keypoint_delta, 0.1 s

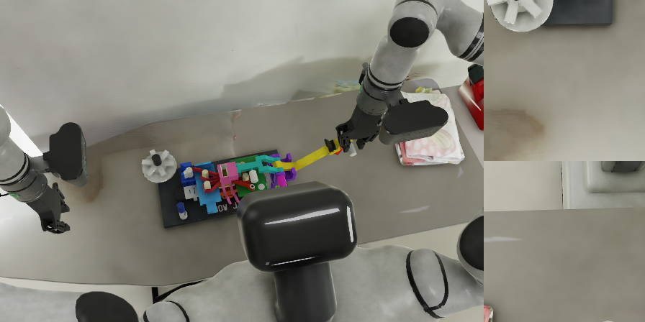R 221 705 420, 0 100 0, -98 0 -21, 24. L -340 738 278, 0 100 0, 22 0 -98, 32. Camera 870, 0 88 48, 100 0 0

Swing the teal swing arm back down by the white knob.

R500486500500500500500500500 L500500500499500505501500496
